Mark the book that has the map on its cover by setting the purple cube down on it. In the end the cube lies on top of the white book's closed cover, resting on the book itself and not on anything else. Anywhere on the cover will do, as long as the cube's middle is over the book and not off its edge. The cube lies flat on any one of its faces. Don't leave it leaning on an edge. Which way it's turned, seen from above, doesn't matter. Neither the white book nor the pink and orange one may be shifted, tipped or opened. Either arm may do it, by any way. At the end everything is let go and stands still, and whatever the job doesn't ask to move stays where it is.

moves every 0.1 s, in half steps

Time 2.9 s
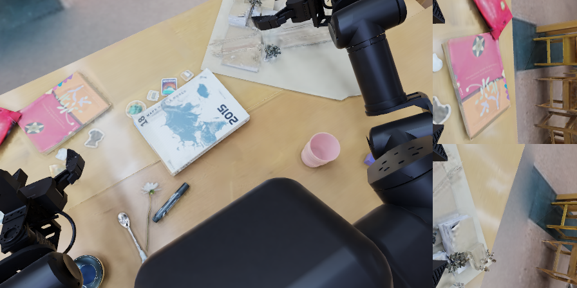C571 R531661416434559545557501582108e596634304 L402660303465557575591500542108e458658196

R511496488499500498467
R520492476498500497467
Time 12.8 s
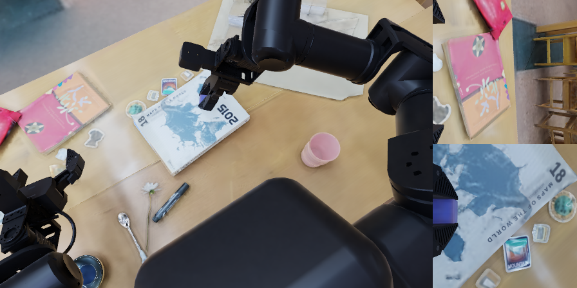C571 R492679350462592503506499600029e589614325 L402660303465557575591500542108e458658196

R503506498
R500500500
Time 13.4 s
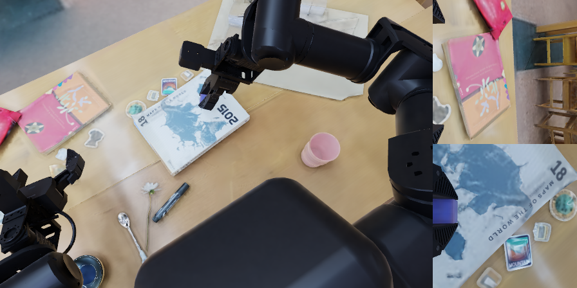C571 R492679350462593503506499600031e588613325 L402660303465557575591500542108e458658196

R498500497501500502530
R499500498500500500524
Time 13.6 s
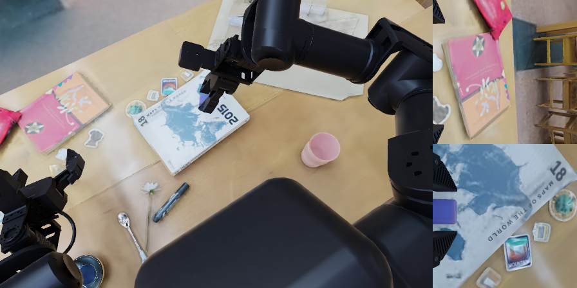C571 R492679350462593503506499600052e588613325 L402660303465557575591500542108e458658196

R500500497498500501510e507480507
R504488499e512472511
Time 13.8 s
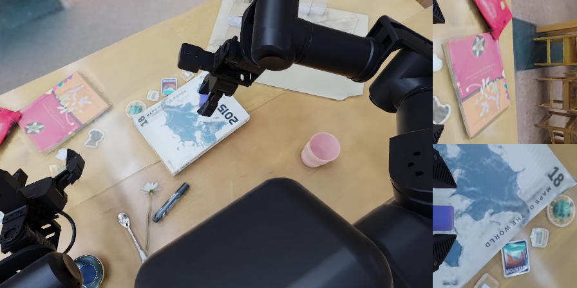C571 R492679349462592502506501600057e589612326 L402660303465557575591500542108e458658196

R519476509
R529450504
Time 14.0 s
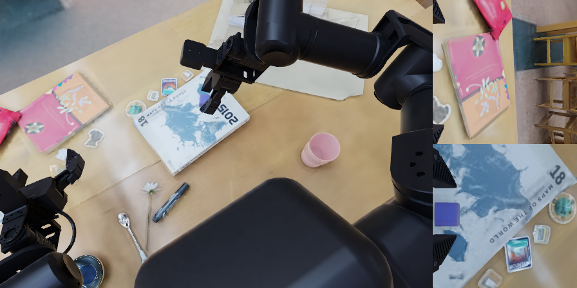C571 R494676349462593501506501600057e591610326 L402660303465557575591500542108e458658196

R543432502
R545430508e547440504
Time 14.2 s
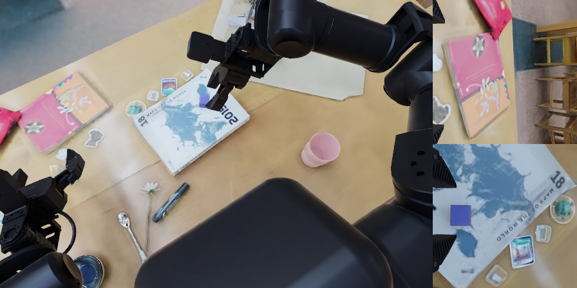C571 R498669349462592501506501600057e595606326 L402660303465557575591500542108e458658196

R544442503e547438501
R535460505
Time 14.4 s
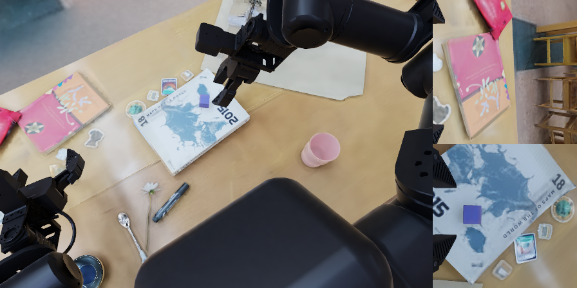C571 R503664349462593502506500600057e599600327 L402660303465557575591500542108e458658196

R522474504
R510486500
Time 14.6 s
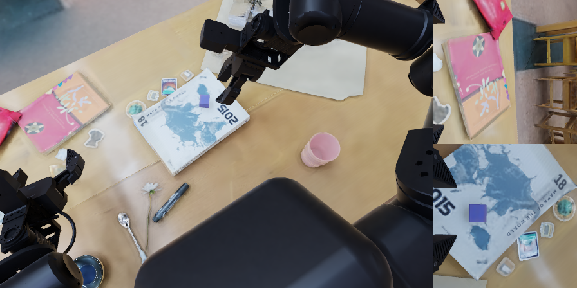C571 R504663349462593502506500600057e600599326 L402660303465557575591500542108e458658196

R503492500e507484500
Re504486502
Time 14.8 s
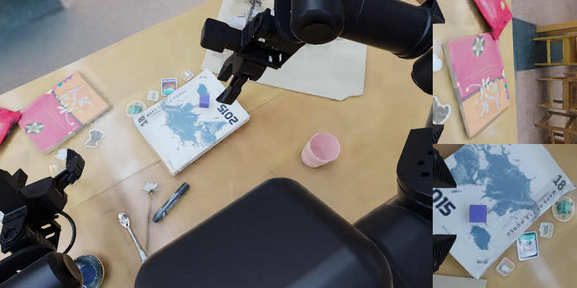C571 R504662349462592502506500600057e601598326 L402660303465557575591500542108e458658196

hold
hold
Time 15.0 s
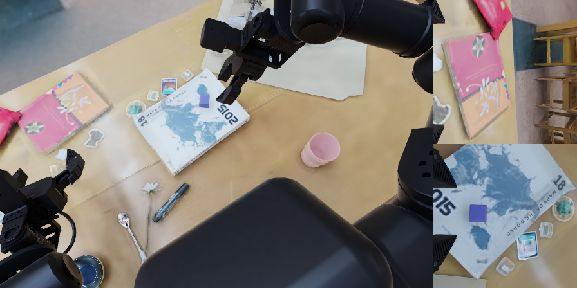C571 R504662349462592502506500600057e601597326 L402660303465557575591500542108e458658196

hold
hold
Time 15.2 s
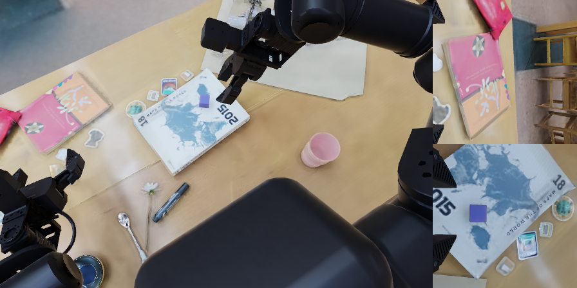C571 R504662349462592502506500600057e601597326 L402660303465557575591500542108e458658196

hold
hold
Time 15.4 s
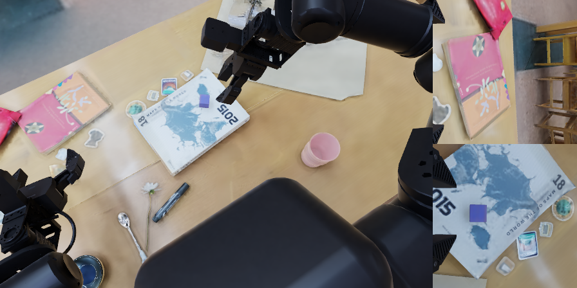C571 R504662349462592502506500600057e601597326 L402660303465557575591500542108e458658196

hold
hold
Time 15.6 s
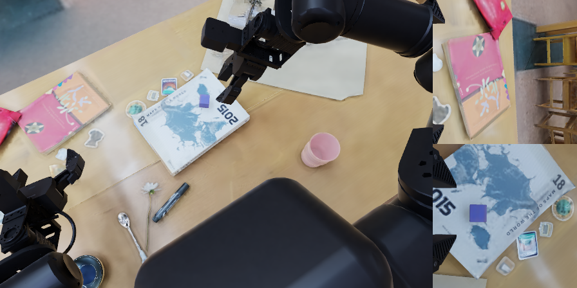C571 R504662349462592502506500600057e601597326 L402660303465557575591500542108e458658196

hold
hold
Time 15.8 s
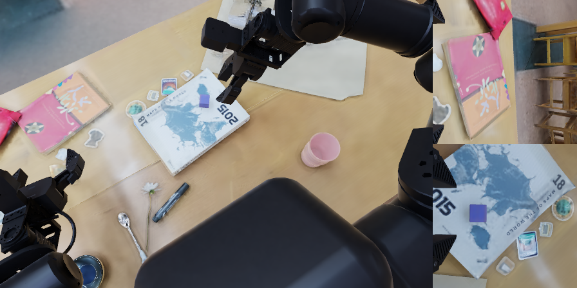C571 R504662349462592502506500600057e601597326 L402660303465557575591500542108e458658196

hold
hold
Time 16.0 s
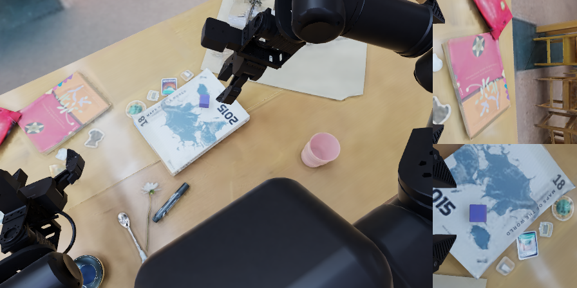C571 R504662349462592502506500600057e601597326 L402660303465557575591500542108e458658196

hold
hold
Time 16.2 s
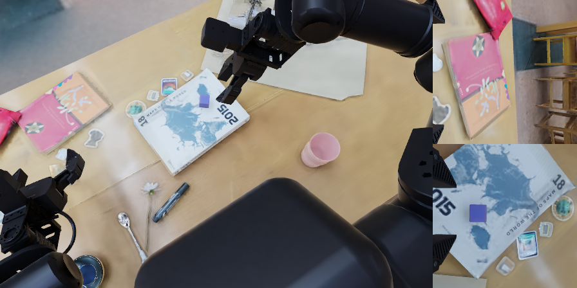C571 R504662349462592502506500600057e601597326 L402660303465557575591500542108e458658196

hold
hold
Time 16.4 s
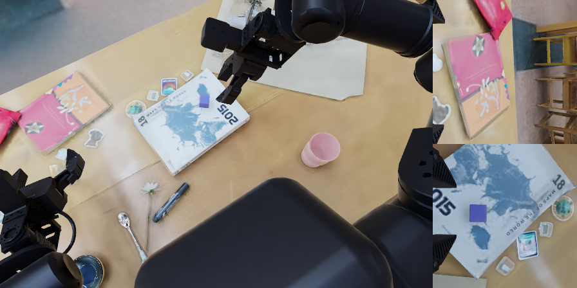C571 R504662349462592502506500600057e601597326 L402660303465557575591500542108e458658196

done
